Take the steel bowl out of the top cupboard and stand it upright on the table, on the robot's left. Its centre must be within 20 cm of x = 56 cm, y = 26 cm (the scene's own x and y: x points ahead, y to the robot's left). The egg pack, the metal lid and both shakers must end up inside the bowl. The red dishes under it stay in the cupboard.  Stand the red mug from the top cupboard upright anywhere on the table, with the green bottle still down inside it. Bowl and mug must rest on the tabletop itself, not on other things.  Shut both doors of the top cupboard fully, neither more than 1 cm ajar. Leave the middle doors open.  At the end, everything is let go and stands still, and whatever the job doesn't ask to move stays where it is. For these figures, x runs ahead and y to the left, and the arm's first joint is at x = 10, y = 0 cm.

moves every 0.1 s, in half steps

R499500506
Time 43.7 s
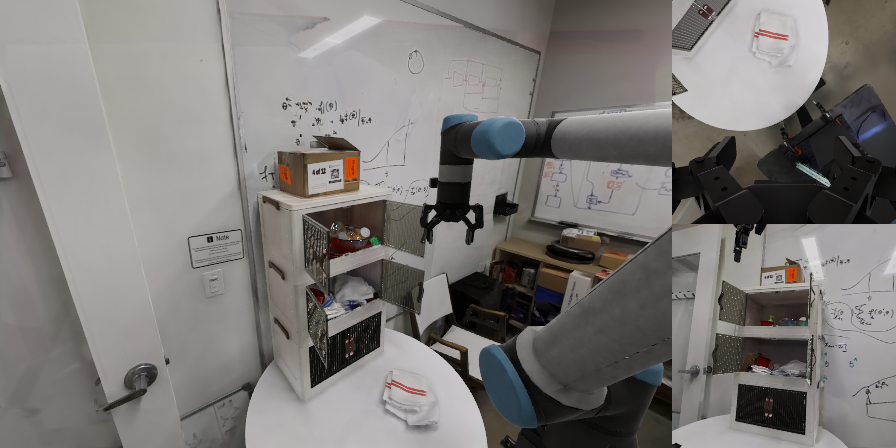C517 R570565411502600497599498485085

R494504522503506500500
R486508545508512501500
R477512570514520502500
R470514590518524504500
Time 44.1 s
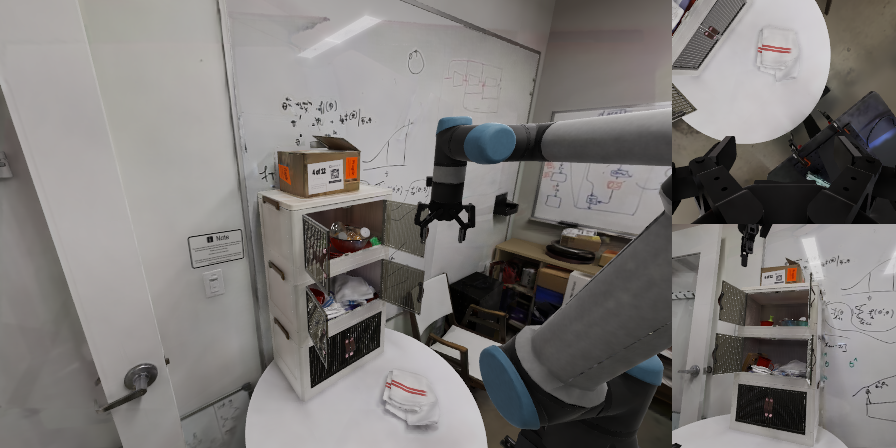C517 R567566420501600504597500476085

R463520607520530507500
R455524621522534509500
R448530628524536512500
R440534634525538517500
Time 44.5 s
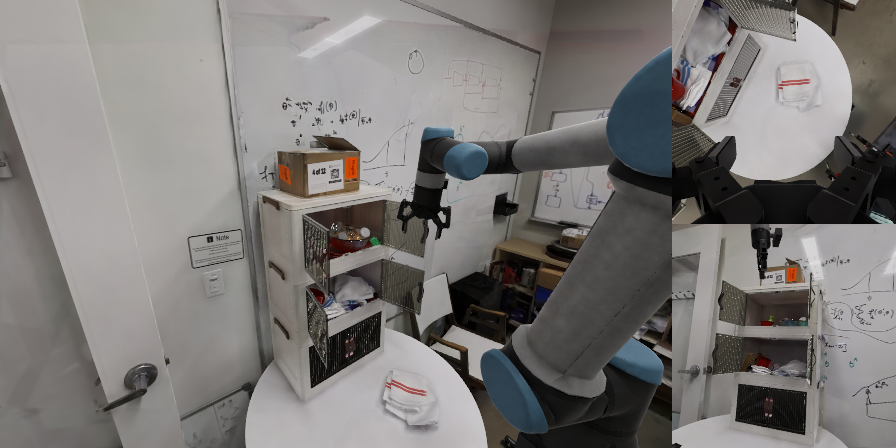C517 R559570443497598519590511457085

R435538633526540518500
R431542631524542522500
R429544625525542524500
R427546616524540529500
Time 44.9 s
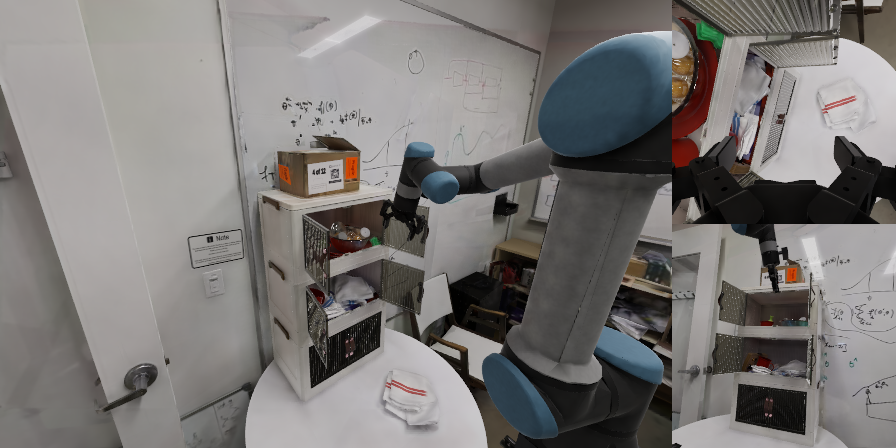C517 R547577467490593536573532439085

R424548606523538530500
R426548595520536530500
R431548581517534530500
R437546569517530530500
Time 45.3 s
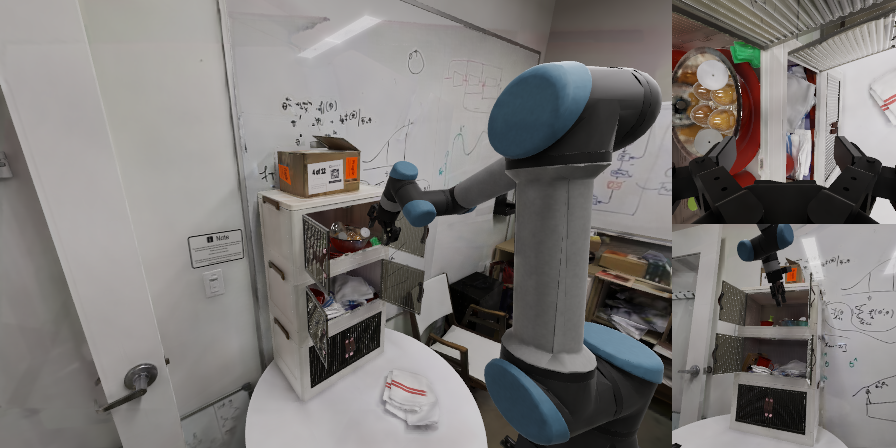C517 R534585484483584551549552431085

R445544556514526529500
R451538544512520526500
R459532533508516521500
R468526521505512516500
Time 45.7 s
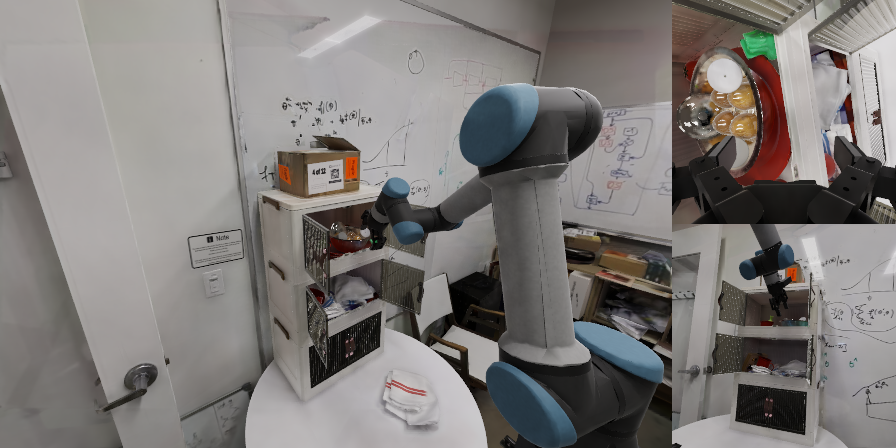C517 R525591492477577560531564430085

R481518512503508510500
R491510504
R497506500
R499506498
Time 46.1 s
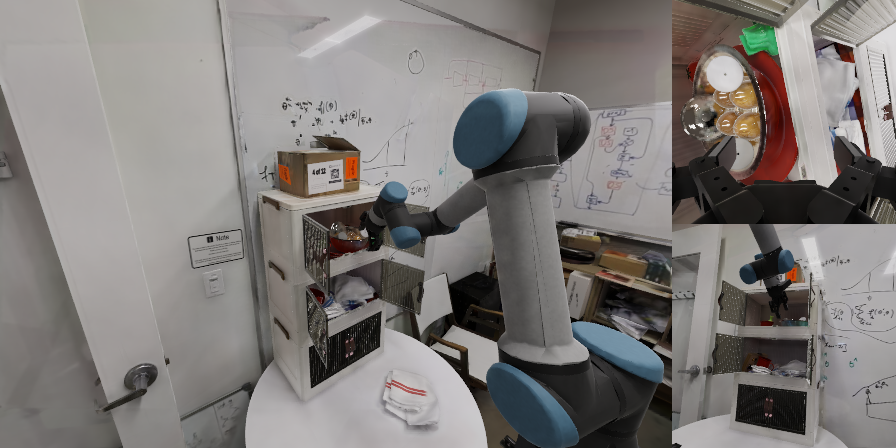C517 R524592494476575562527566430085

R500506497
R500506497
R500506497
R499504498
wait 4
R496502511500500500460
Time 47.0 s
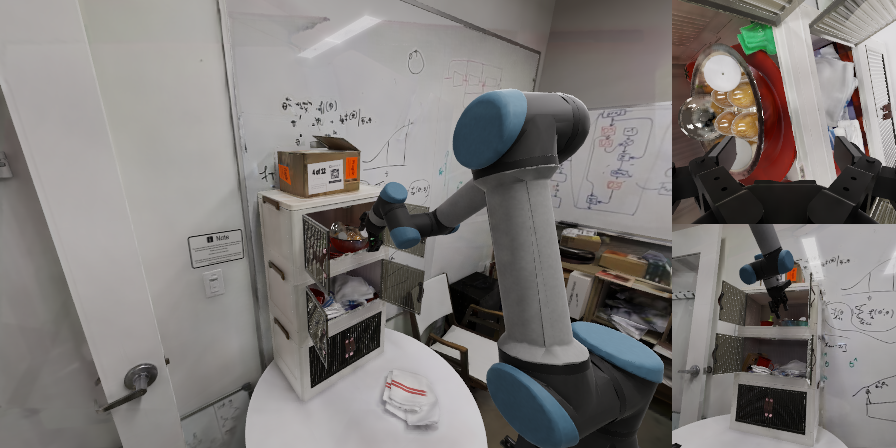C517 R523593493476575561527566430084

R491502522500500500460
R488502531500500500460
R490500530500500500464
R490502527500500500479
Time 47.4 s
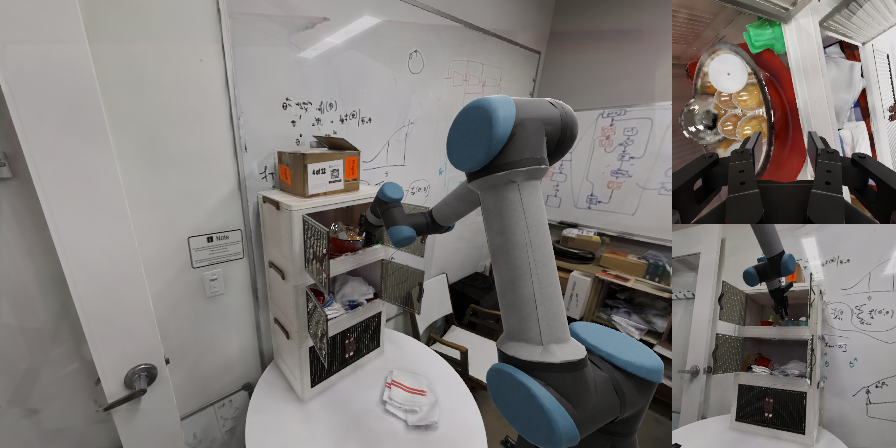C517 R522594498476575561527566430036

R492506523500500500490
R493508520
R493506520
R493504518
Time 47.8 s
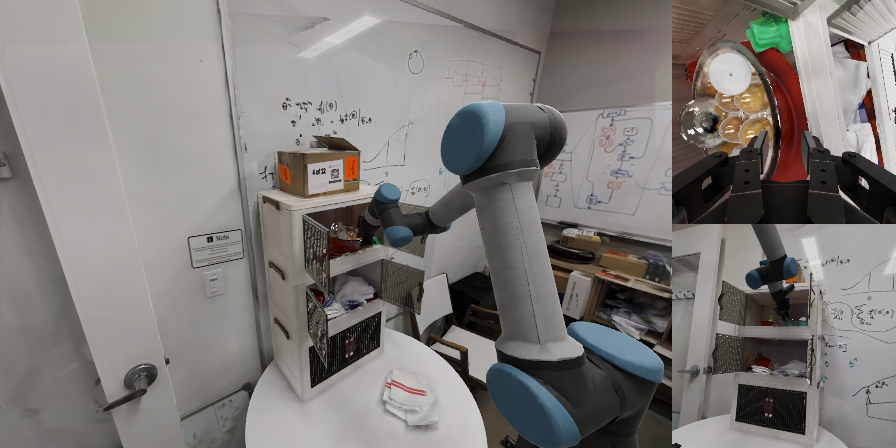C517 R520595502476576561527565429030

R493504518
R494504515
R494502515
R497500510
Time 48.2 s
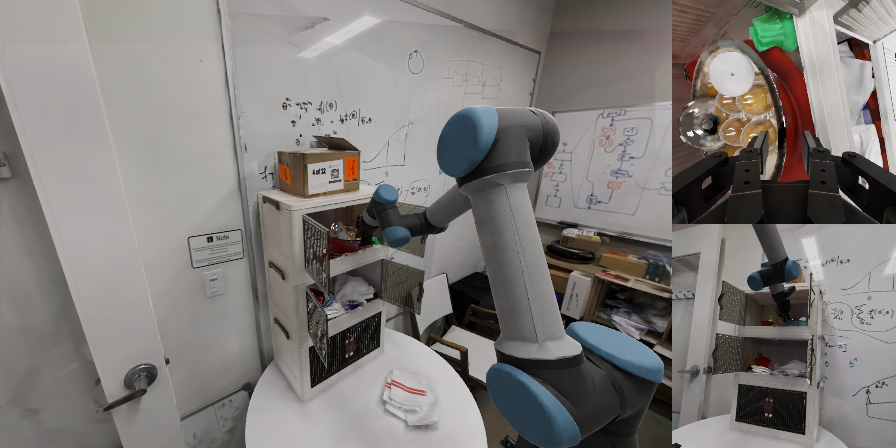C517 R519596504476576561527565429030

R499502508
R499502508
R497504510
R497502510
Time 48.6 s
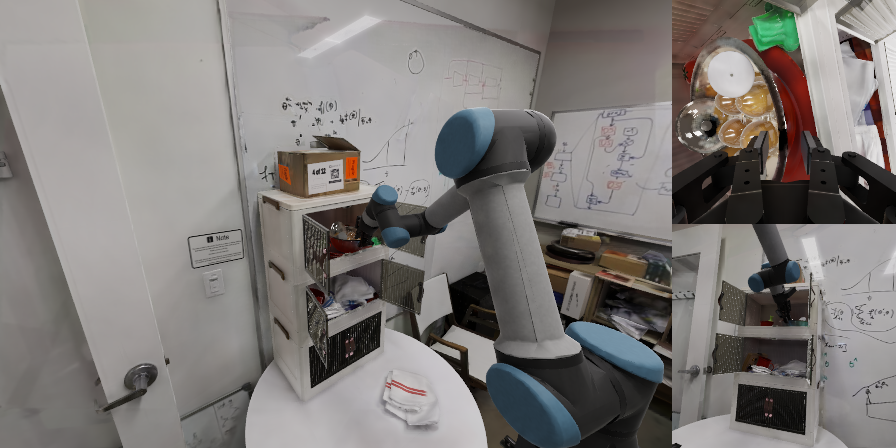C517 R519597505476576561527565429030

R498502507
R498502507
R498502507
R498500507
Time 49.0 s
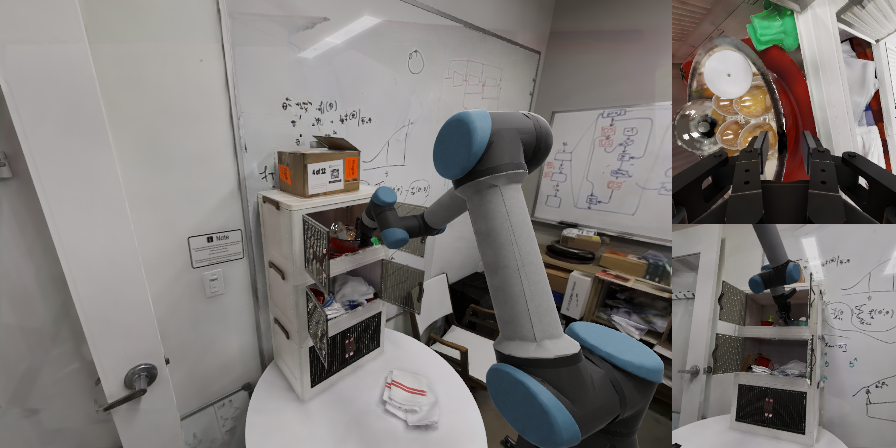C517 R519599506476576561527565429030

R498500507
R498500507
R498500507
R498500507
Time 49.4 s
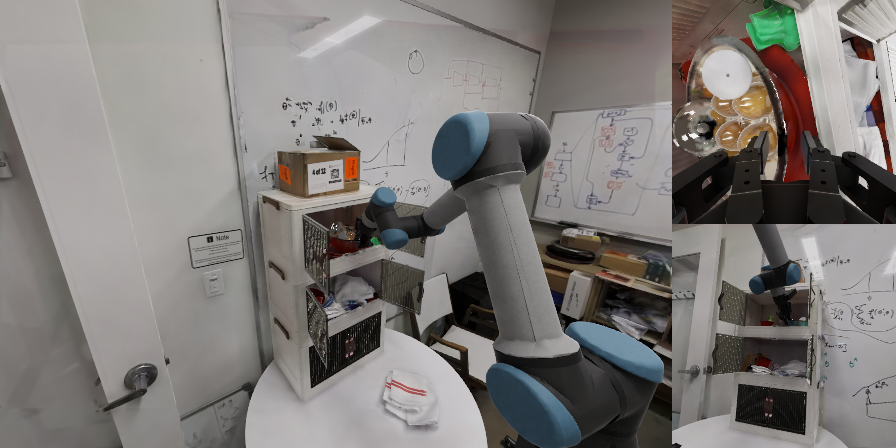C517 R519599506476576561527565429030

R498500507
R498500507
R499500506
R499500506
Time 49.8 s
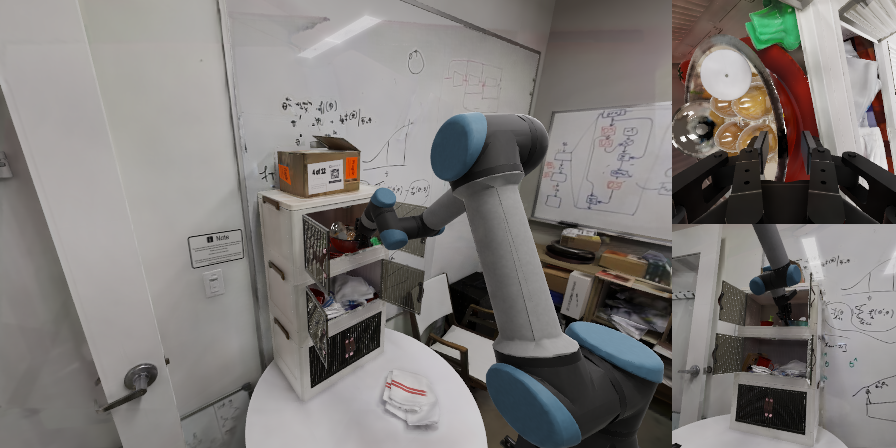C517 R518600507476576561527565429030

R499498506
R498498504
R498496504
R500498503
R500496503
hold
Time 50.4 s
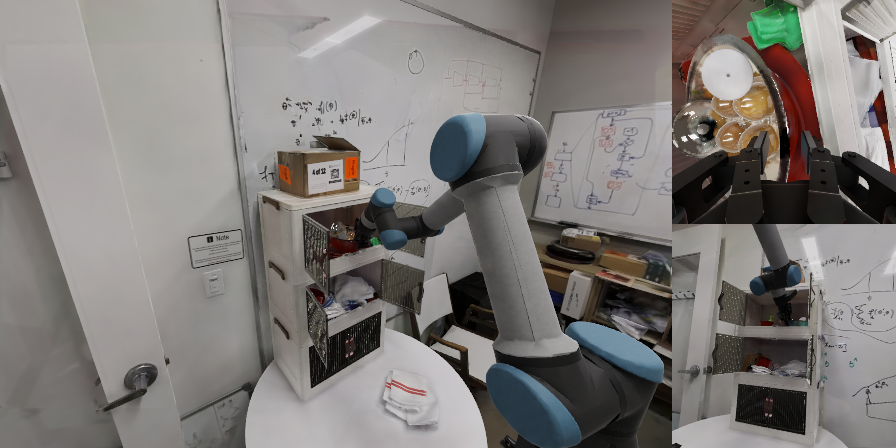C517 R518600507476575561527566430030

hold
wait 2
R500500500500500500470
R500500500500500500470
R500500500500500500473
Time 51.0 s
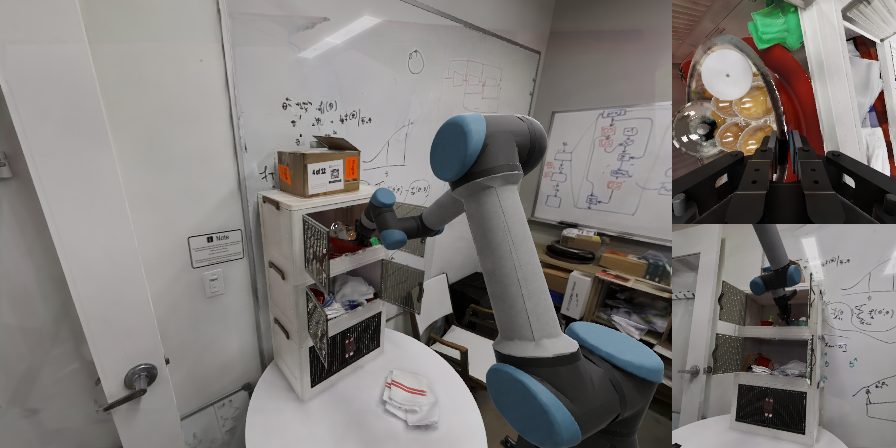C517 R518600507476575561527566430010

R500500500500500500488
R500500500500500500491
R500500500500500500491
R500500500500500500491
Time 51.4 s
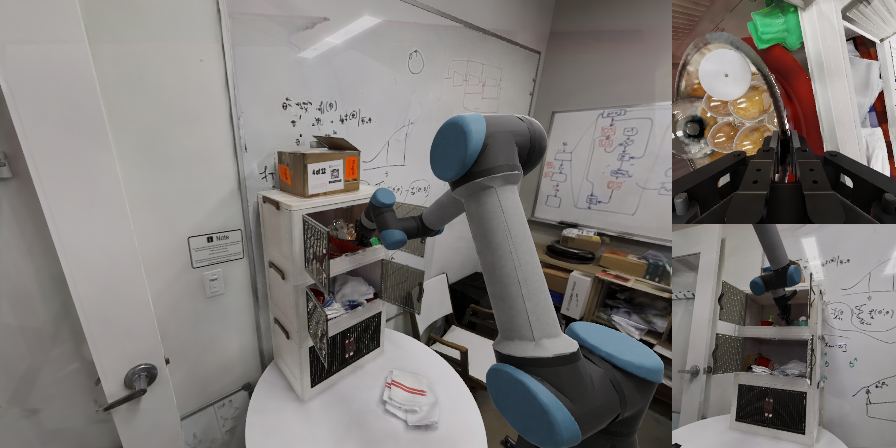C517 R518600507476575561527566430009

hold
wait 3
R505484486
R509466471
R513448453
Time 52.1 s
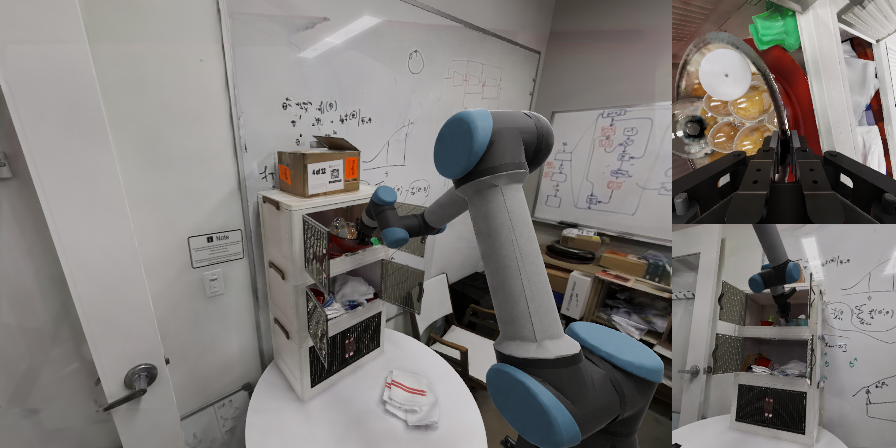C517 R519597504477576561527565429009

R513442448499500498491
R514436442
R514432442
R514436445
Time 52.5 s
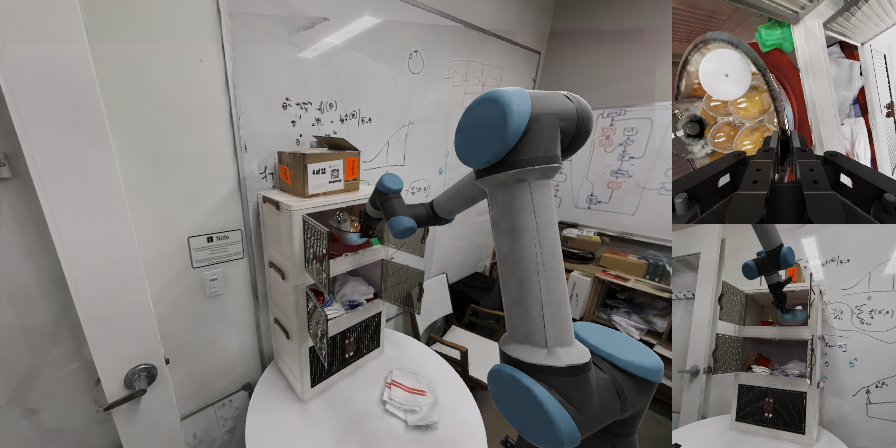C517 R522586495477576560528565429009

R513444450498500501491
R507466470
R502484486
R500496497
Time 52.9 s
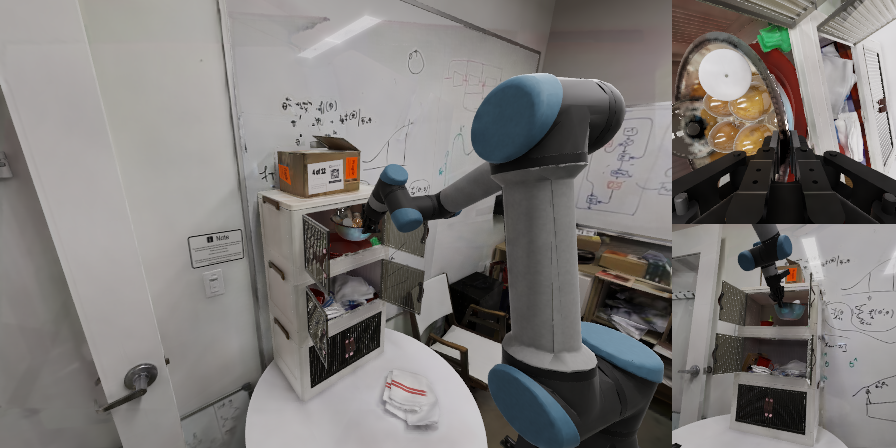C517 R523580490477577560528564428009

R500496497
hold
hold
hold
R506500485499496498491
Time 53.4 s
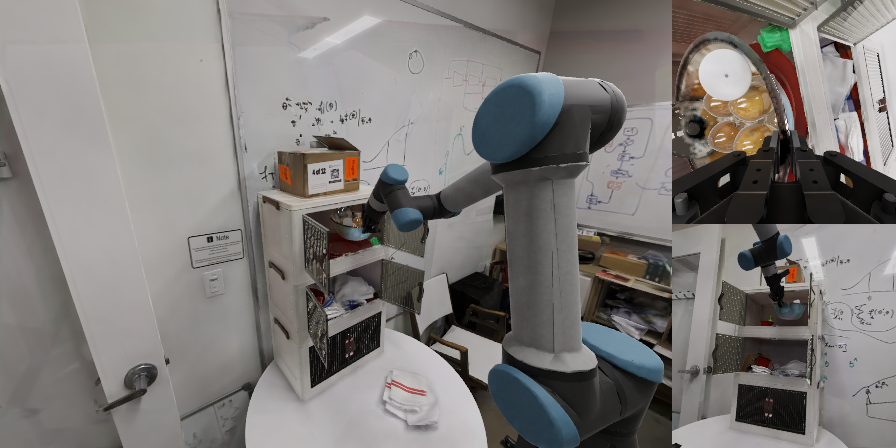C517 R523580489477577560528564428009

R525498449498486497491
R546498398495472494491
R560502353494462495491
R562512322495454496491
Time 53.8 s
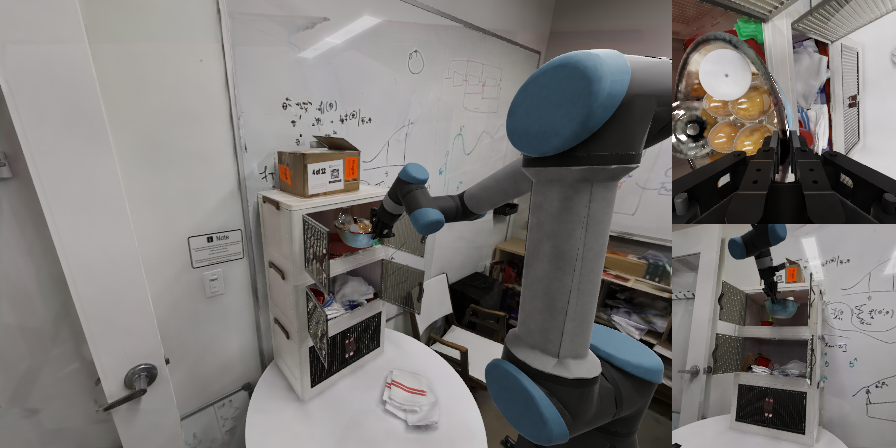C517 R531581470469579552542561433009

R556524311497454500491
R544532321500456503491
R529532354502466503491
R514524405502476503491
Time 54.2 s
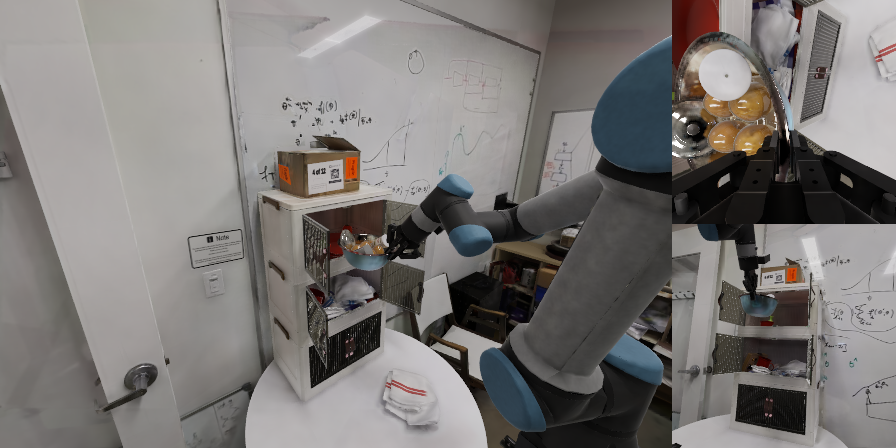C517 R538586439456579543557561445009

R506512458501490502491
R503504490
hold
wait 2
R501508504499498498491
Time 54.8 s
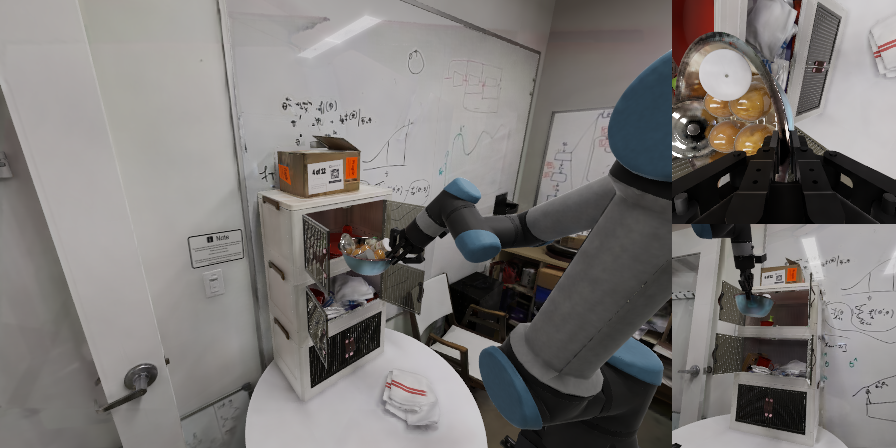C517 R539587436454579542558562447009

R502526513499494496491
R506552525498488494491
R510580537497482492491
R515606544494476492491
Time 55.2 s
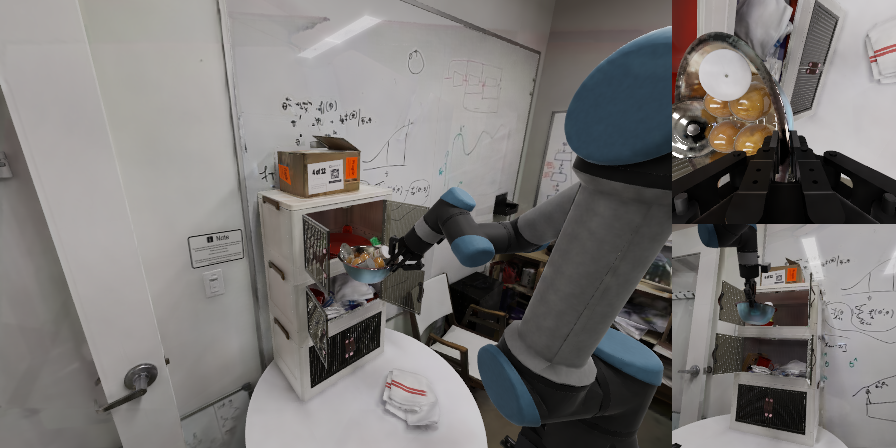C517 R540597441454581536565559451009

R521628544494470492491
R525644541495466494491
R529658533496464495491
R531668522497464500491
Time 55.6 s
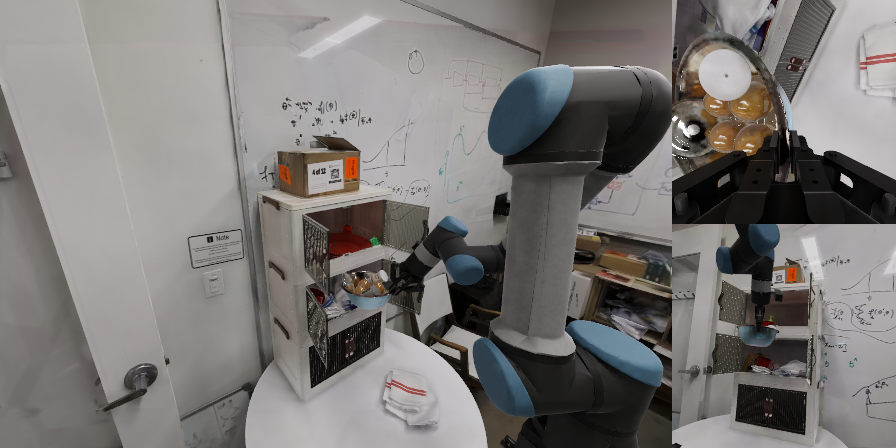C517 R545624447451584524576554465009

R532672506498464501491
R531670492498464504491
R528664477499464506491
R525650467500468510491
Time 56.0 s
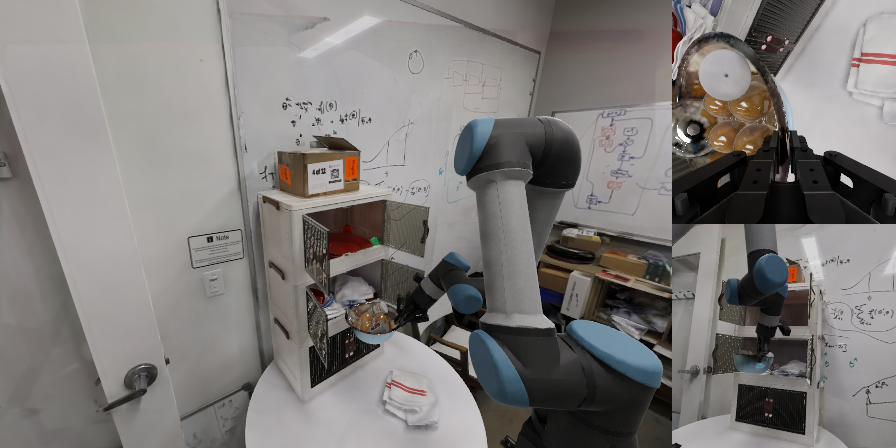C517 R550654446445583511581556482009

R520632460503472510491
R516612458503478510491
R510592460502480509491
R505568466500486507491
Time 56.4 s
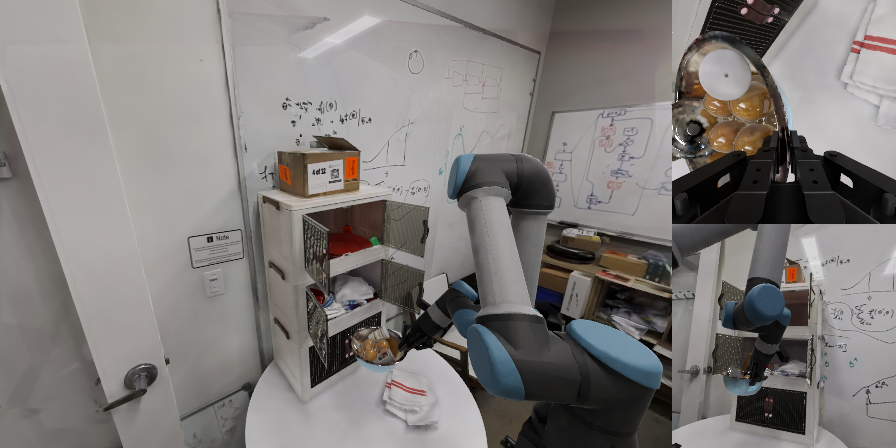C517 R553674438439579504579561494009

R503540478501492504491
R501518492
R500504497
hold
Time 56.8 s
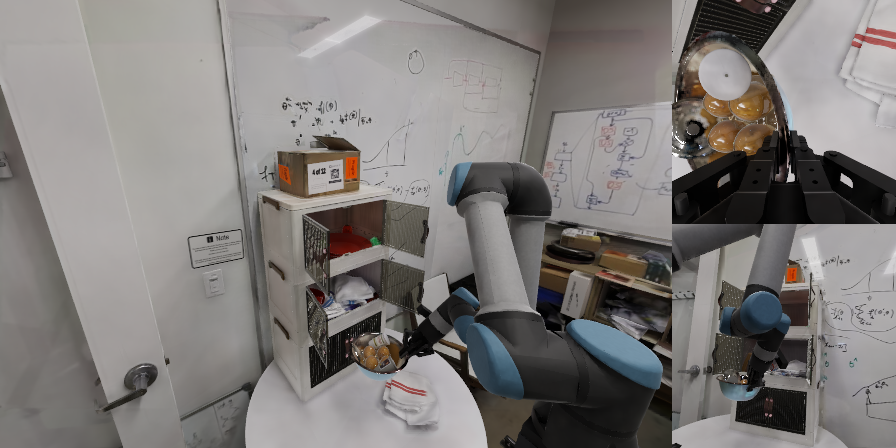C517 R553677436438578503578562496009

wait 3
R488516497500492500491
R458554484502476499491
R416606460500452497491
R381656427502432496491
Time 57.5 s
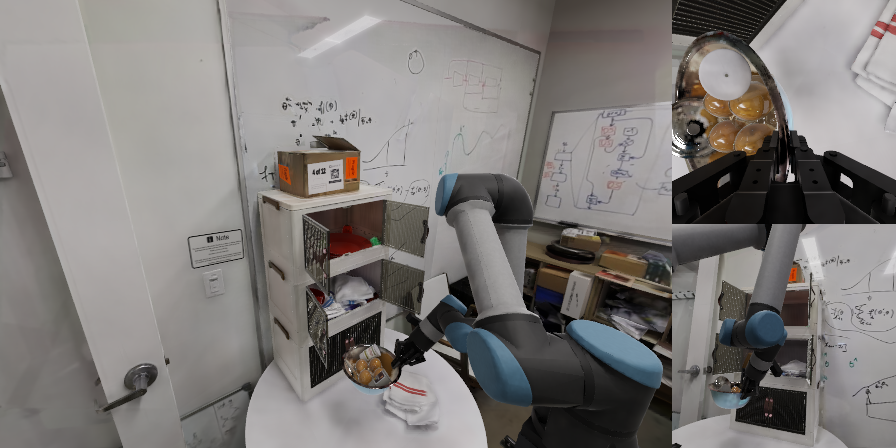C517 R544689432439579491578562512009

R364688394500418497491
R367702365500414497491
R387692352500420497491
R419660361500434497491
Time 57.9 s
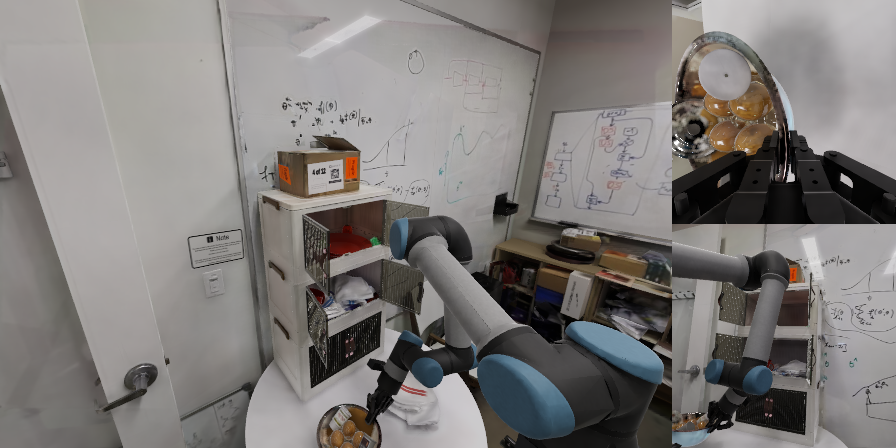C517 R521724409452580464563560549009

R453606400499456498491
R483548453497480500491
R498512487
hold
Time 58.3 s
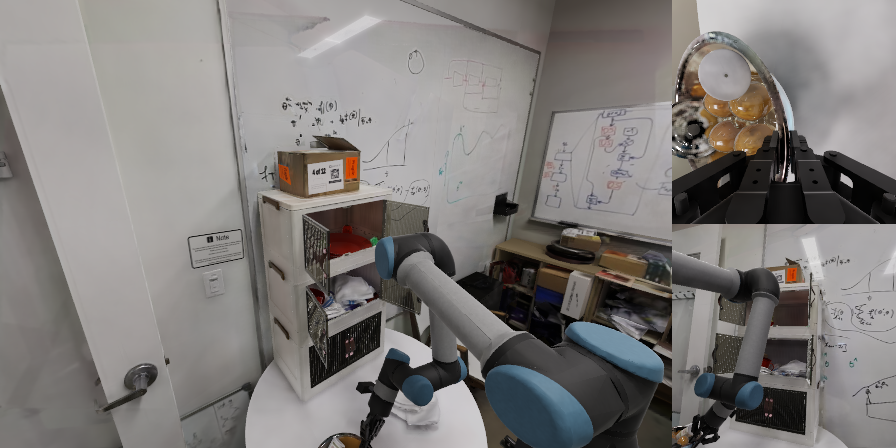C517 R517733400458580457556560557009

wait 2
R500504497
R500506497
R500506497
R500506500
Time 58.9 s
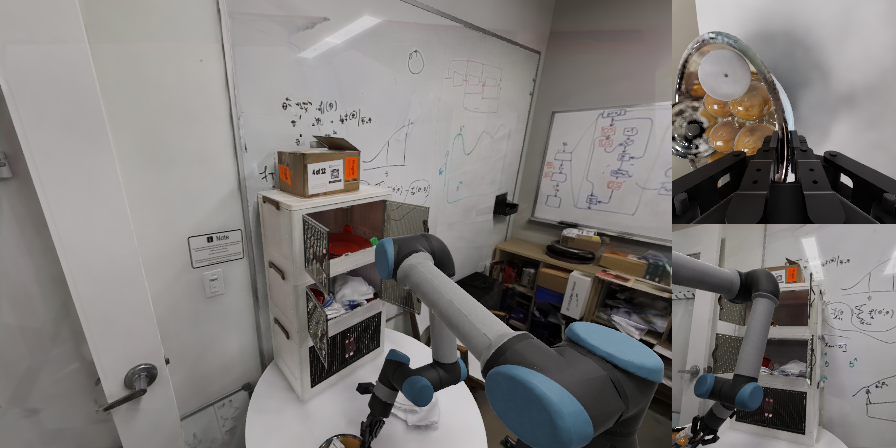C517 R517734400458580457556561557009

R500506500
R500508500
R500506500
R500506500
